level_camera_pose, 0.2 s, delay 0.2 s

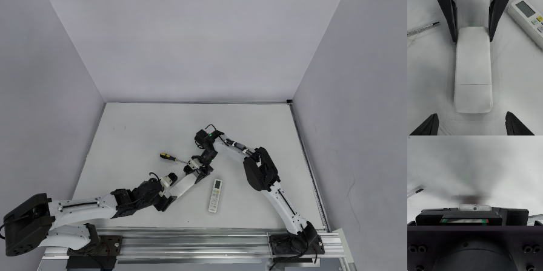R -48 936 399, -55 65 -52, 68 -1 -73, 54. L -146 894 310, 48 75 45, 69 0 -73, 70. Camera 964, 0 83 56, 100 0 0
R488734350445565448568499427054 L464724328548575545569500427070

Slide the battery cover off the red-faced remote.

R488738350445565448568499427013 L464723328548575545569500427070
